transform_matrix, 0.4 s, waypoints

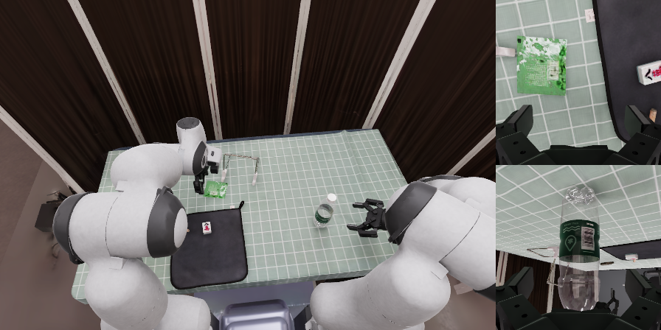R 339 -356 148, 38 78 -50, -90 44 0, 85. L 497 199 149, -6 0 -100, -99 10 6, 85. Camera -85 20 1101, 57 0 -82, -2 -100 -2
right matrix: -0.226 -0.897 0.381 0.339 -0.449 0.443 0.776 -0.356 -0.865 0.004 -0.502 0.148; gripper: 0.085
left matrix: -0.105 -0.993 -0.058 0.497 -0.994 0.105 0.000 0.199 0.007 0.058 -0.998 0.149; gripper: 0.085

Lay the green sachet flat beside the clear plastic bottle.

right matrix: -0.226 -0.897 0.381 0.338 -0.449 0.443 0.776 -0.355 -0.865 0.004 -0.502 0.146
left matrix: -0.164 -0.984 -0.072 0.558 -0.986 0.163 0.012 0.183 0.000 0.073 -0.997 0.088
